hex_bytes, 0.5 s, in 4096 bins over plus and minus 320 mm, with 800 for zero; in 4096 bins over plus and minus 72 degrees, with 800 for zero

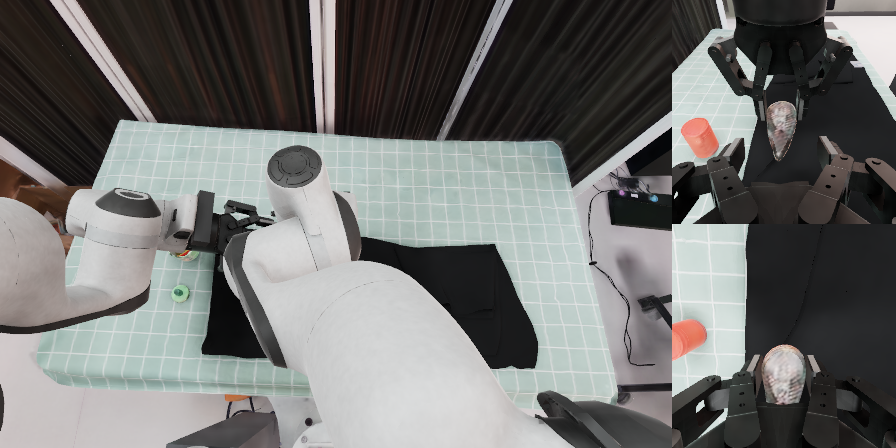R -48 759 247, 1 100 1, 1 1 -100, 38. L -128 740 246, 87 50 1, 1 0 -100, 66. Camera 864, 1 93 36, 100 -1 0

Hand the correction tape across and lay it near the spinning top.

800800800800800800FFD8107FA8F77E280181138B
